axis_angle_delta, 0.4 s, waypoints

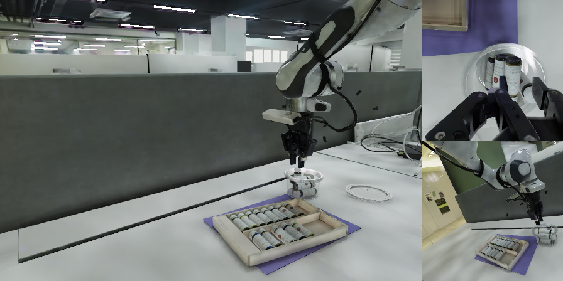R 701 -216 111, 0 0 -100, 99 -16 0, 30. Camera 150 503 393, 80 -55 -23, -57 -82 -2

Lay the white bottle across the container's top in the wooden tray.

position: 0.0 -0.3 -4.7; rotation: -0.02 -0.04 1.00 1.0; gripper: 3.0
